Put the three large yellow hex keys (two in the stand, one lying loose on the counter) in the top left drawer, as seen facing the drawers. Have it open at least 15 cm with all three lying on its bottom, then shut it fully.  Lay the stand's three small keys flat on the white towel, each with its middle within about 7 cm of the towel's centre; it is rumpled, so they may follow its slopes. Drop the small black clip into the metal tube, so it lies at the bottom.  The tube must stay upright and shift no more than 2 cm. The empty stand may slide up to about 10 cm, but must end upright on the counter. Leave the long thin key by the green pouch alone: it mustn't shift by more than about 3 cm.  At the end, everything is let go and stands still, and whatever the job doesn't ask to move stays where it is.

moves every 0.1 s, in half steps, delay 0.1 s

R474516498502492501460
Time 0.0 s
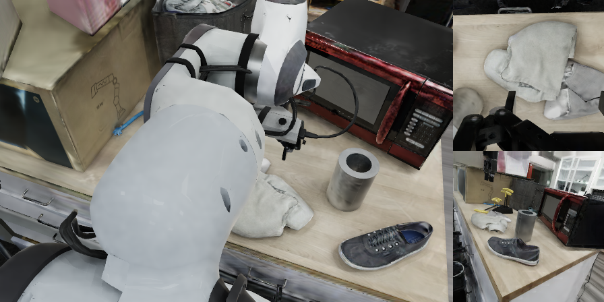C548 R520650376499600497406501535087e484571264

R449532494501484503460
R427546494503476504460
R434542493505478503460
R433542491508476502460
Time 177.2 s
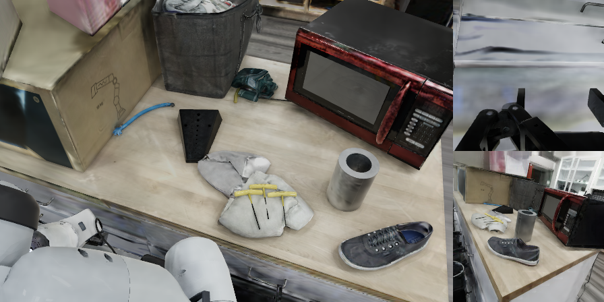C548 R401734374494583555402484513070e430596286

R503492472493498501500e522476488
R502492474493498501500
R501492480496498500500
R501494489
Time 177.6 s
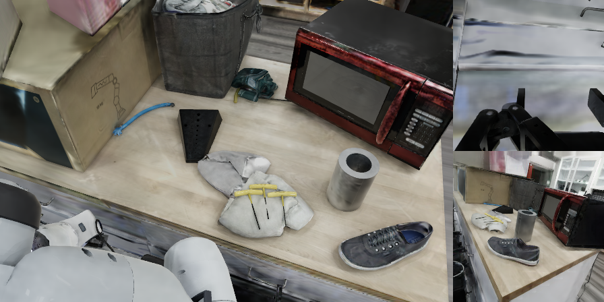C548 R401733371493585553402484513070e431595285

hold
hold
R499504506
R499504506
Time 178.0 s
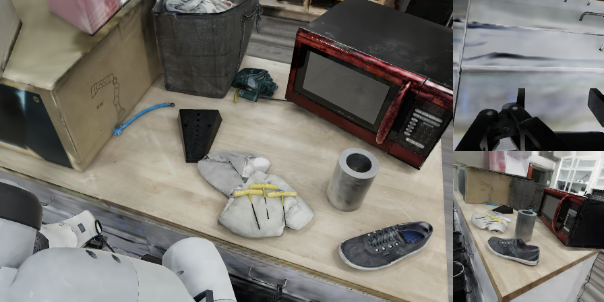C548 R401732370493585552402484513070e432593284

R498504504
R498504504
R498504504
R500504504
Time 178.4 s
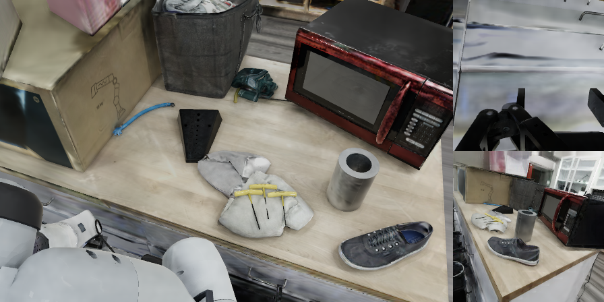C548 R401733370493585552402484513070e432593284

R500504504
R498504504
R498502504
R496502503
R496500503
R494498504
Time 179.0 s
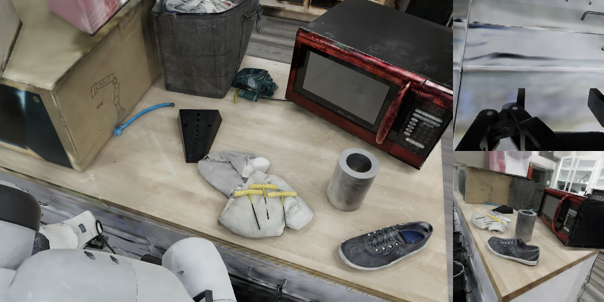C548 R402733370493585552402484513070e432594284

R494498504
R495498502
hold
hold
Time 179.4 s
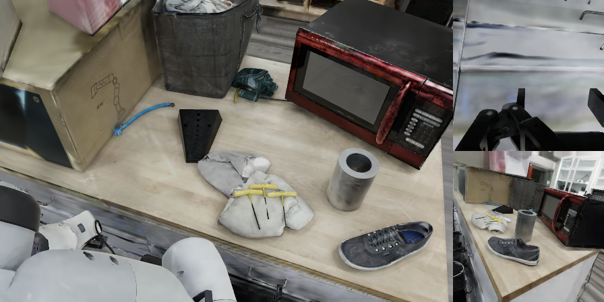C548 R401733370493585552402484513070e432594284

hold
hold
hold
hold
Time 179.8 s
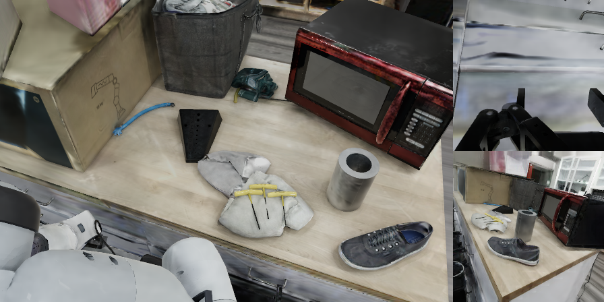C548 R401733370493585552402484513070e432594284

hold
hold
hold
hold
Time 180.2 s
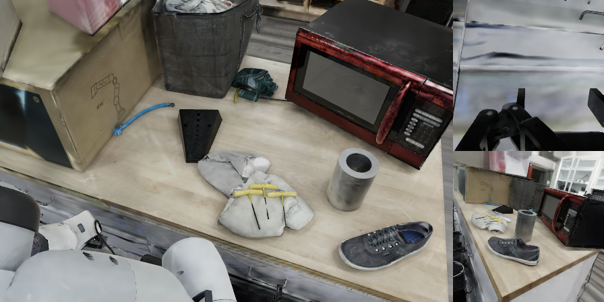C548 R401733370493585552402484513070e432594284

hold
hold
hold
hold
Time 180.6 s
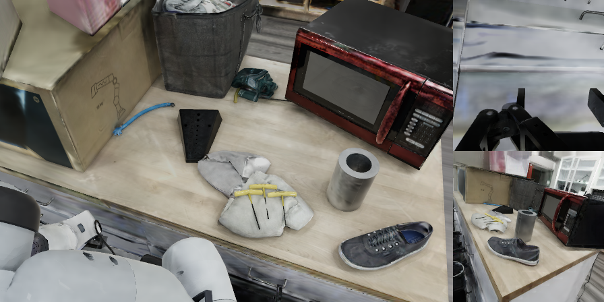C548 R401733370493585552402484513070e432594284

done
